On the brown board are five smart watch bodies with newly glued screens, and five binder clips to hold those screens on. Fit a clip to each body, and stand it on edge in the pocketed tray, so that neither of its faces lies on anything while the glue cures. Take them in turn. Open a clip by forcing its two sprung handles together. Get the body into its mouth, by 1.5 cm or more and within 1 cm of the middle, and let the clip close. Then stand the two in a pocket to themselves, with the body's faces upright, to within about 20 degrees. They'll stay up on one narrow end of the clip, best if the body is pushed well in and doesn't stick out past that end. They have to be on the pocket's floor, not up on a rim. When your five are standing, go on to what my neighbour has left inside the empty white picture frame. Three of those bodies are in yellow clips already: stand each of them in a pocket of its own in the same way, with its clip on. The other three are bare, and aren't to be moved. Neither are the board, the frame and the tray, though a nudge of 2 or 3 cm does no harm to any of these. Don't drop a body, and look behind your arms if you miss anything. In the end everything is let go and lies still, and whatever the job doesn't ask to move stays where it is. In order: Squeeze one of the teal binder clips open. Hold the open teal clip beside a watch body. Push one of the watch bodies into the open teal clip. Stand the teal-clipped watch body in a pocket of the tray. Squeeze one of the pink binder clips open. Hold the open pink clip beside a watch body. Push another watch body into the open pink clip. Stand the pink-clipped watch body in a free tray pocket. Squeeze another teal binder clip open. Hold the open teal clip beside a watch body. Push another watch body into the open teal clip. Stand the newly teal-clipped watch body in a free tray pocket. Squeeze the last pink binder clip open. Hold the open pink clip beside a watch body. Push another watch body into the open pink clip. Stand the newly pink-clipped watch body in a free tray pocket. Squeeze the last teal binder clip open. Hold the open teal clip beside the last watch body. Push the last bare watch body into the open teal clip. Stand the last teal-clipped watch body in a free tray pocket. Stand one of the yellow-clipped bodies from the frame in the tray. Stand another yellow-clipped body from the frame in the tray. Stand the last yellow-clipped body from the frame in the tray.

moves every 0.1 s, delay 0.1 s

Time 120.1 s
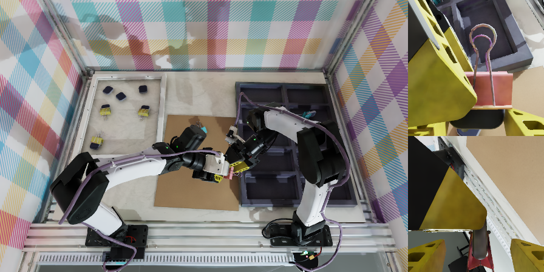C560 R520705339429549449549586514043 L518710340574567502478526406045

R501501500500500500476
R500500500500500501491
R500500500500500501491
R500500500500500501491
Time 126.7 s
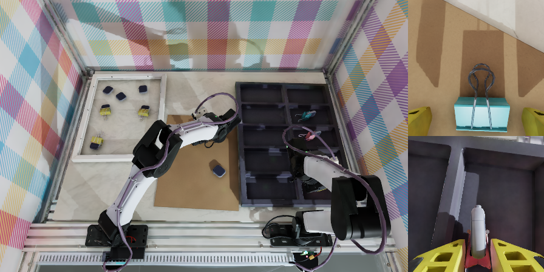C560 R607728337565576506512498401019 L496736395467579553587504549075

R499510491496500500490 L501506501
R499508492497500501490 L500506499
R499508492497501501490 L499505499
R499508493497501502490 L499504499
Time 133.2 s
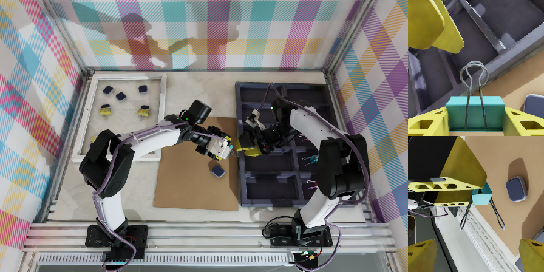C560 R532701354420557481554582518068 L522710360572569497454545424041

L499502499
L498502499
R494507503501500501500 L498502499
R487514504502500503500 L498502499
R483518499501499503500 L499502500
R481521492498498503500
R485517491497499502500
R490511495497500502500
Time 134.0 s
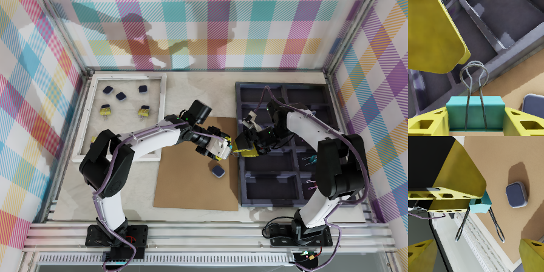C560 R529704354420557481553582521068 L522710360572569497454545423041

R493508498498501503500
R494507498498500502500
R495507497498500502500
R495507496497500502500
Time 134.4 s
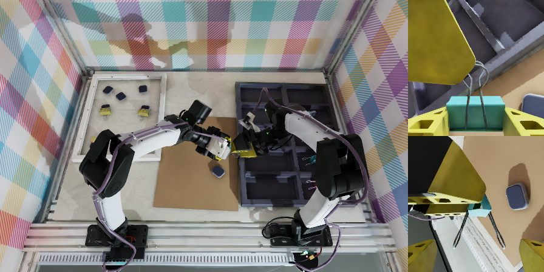C560 R528704354420557481553582521068 L522710360572569497454544423041

R496506496497500502500
R497504498
R498502499
hold
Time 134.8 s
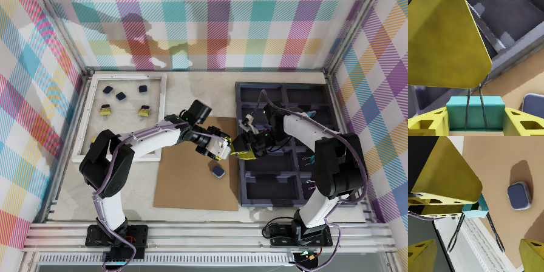C560 R527706354419555480552583519068 L522710360572569497454545423041

hold
hold
hold
R500500500500500500471
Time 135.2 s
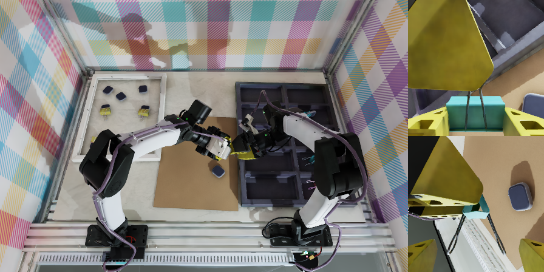C560 R526706354419555480551584519068 L522710360572569497454545423041

R500500500500500500471
R500500500500500500485
hold
hold
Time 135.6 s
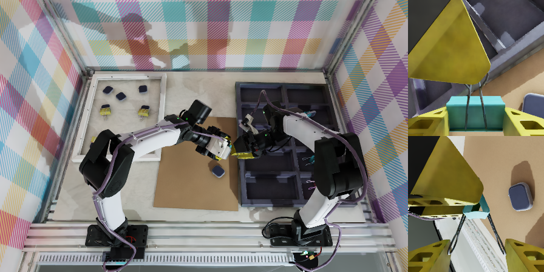C560 R526706353419554480551584519043 L522710360572570497454545423041

hold
R500500500500500500460 L500501500500500500532
L500500500500500500532
R500500500500500500474 L500500499500500500520
R500500500500500500484
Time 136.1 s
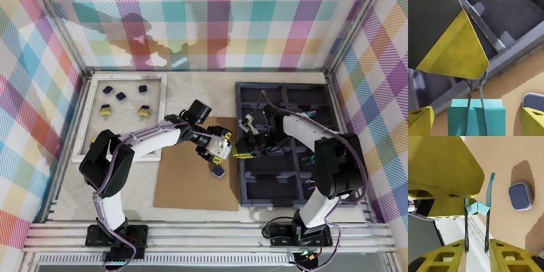C560 R526706353419554480551584519017 L522710360572570497454545423072

R500500500500500500484
R500500500500500500484
L489490500
L478481500
L463474500499501501496
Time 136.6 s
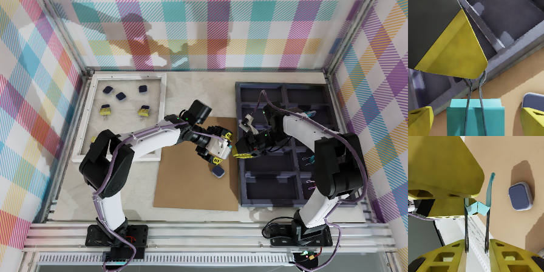C560 R526706353419554480551584519017 L521710360571570497453544423073

L452469500498502502500
R512503506510490501490 L441496488487506513500
R524507513520481501490 L434525473476511523500
R533508528525477502490 L465548470470515527500
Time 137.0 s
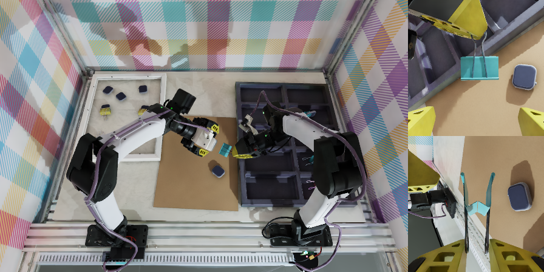C560 R527707354419554478550583524017 L507703364567574498452542423069

R539505540527477503490 L496565471466517528500
R537504541524480502490 L518559478473516522500
R533505537520483502490 L523544480480513517500
R522502517512487500490 L509522482487508511500
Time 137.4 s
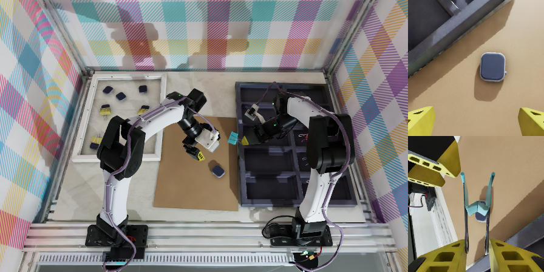C560 R537711369420557479540576551017 L508719361547583471435511425069

R514498503506491499490 L498510487491503508500
R508495494501494498490 L489509487492501507500
R506495495500496498490 L488511488493501506500
R506495497499497497490 L489510490493501506500
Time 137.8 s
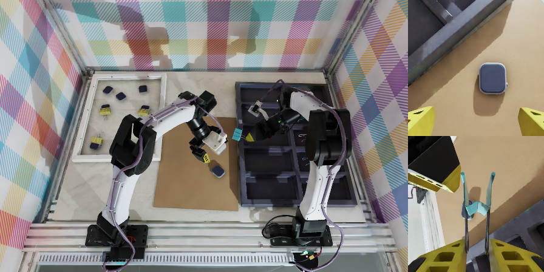C560 R540712372421557479535572560017 L512720360543584466431506428069

R506496497499498497490 L490510490493501505500
R505497497498498498490 L492510491494501505500
R503499497 L495508494496500503500
R502500498 L497505497
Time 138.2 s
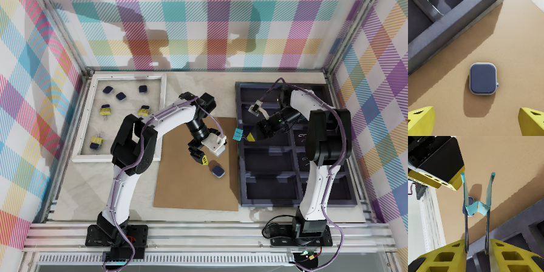C560 R541711372422558477535571561017 L510722357540584462430500428069

L498502499
L499502499
L499502499
L499502499
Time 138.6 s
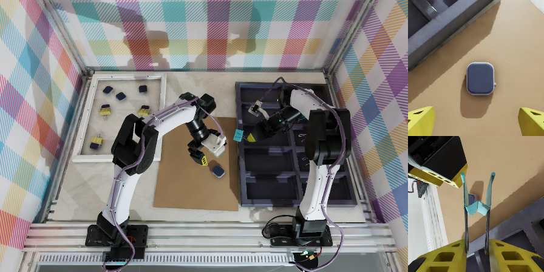C560 R541711371423558475535572561017 L510722357539584461430499428069

L499502499
L499502499
hold
hold
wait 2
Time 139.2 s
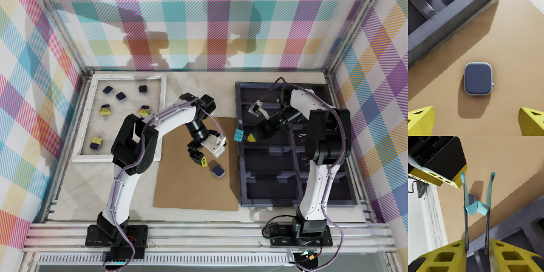C560 R542711371423558475535572560017 L509723357538584461430498428069

hold
L508513500502499498500
L515526500505499496500
L517533493504499497500
L519532490504500497500
L518523494503500497500
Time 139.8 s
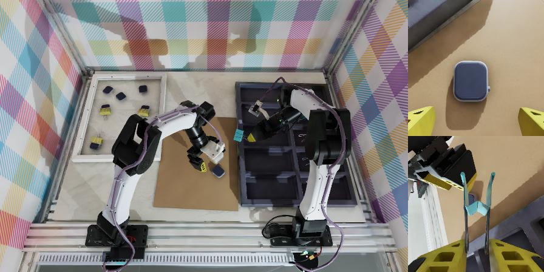C560 R542711371423558475535572560017 L509731353538584460430497428069

L515516500503499498500
L512512505502498498500
L509510505501497499500
L508508503
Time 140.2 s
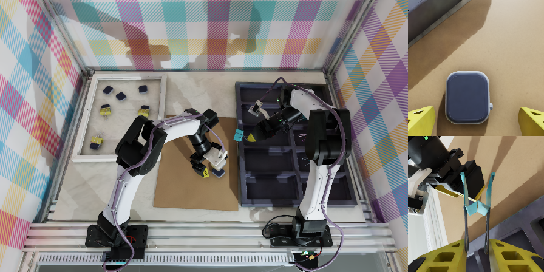C560 R542711371423558475535572560017 L511736351537584460429498429069

L507505503
L507501503
L507501503
L507501503
L507501503
L507501503
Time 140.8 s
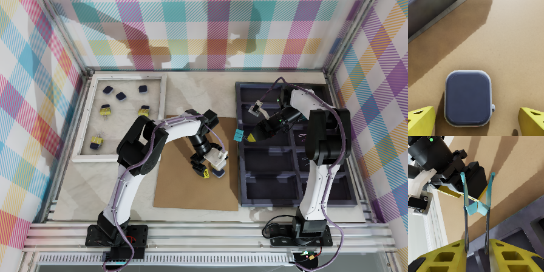C560 R542711371423558475535572560017 L511737351538584460430497429069

L506501502
L504501501
L502501500
hold
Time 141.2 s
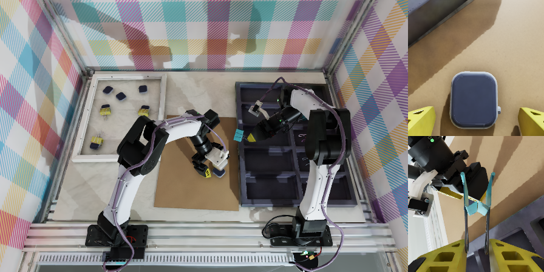C560 R542711371423558475535572560017 L513738352539584461431499428069

hold
hold
L500501500500501500477
L500501500500501500477
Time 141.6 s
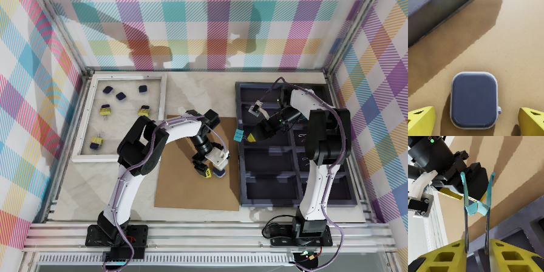C560 R542711371423558475535572560017 L513738352539584462431499427064

L499500499499501501482
L497500498499501501493
L497500498499501501490
L497500497499501501493
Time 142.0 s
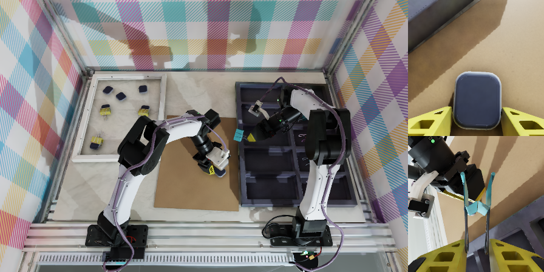C560 R542711371423558475535572561017 L514738353540583462431500428040

L496500497499500502488
L497500497499500502489
L498484499501500500489
L499467501502500499490
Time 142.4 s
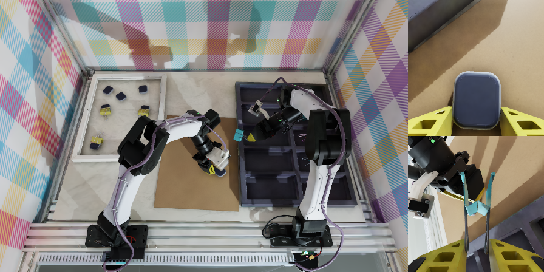C560 R542711371423558475535572561017 L514738353540583462431500428038

L492450506503498497490
L487433513505495494490
R478499500499501499490 L471434534515488483490
R457499500498501499490 L456441554524481475490
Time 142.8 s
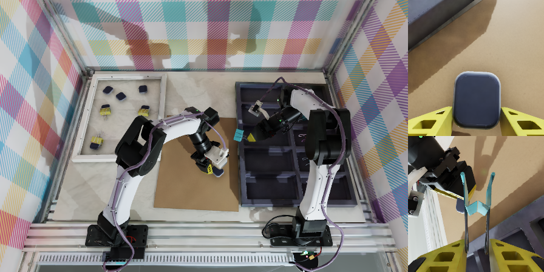C560 R541711372423559476535572560017 L511732352539584461433497426038

R432498499496500500490 L446456565531478470490
R415496498495499501490 L451465573537479467490
R420495501495501502490 L463465575542484468490
R430496508495503502490 L468460576546486471490
